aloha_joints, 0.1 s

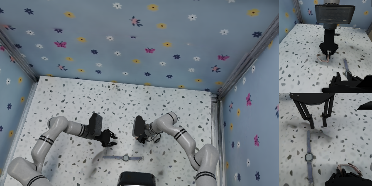R joints 58 111 -113 -53 -116 -72 131, 359 -1 56, -2 37 -93, 100 -9 -5, 8. L joints -28 -84 110 72 79 74 -101, 317 123 135, -1 -69 -72, -100 -4 5, 24. Camera 39 3 1305, 43 1 -90, 5 -100 2
[-0.493, -1.461, 1.923, 1.255, 1.373, 1.284, -1.754, 0.38, 1.008, 1.946, -1.975, -0.918, -2.017, -1.251, 2.278, 0.12]

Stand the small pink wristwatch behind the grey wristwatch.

[-0.493, -1.461, 1.923, 1.255, 1.373, 1.284, -1.754, 0.37, 0.996, 1.954, -1.984, -0.920, -2.000, -1.255, 2.215, 0.00]
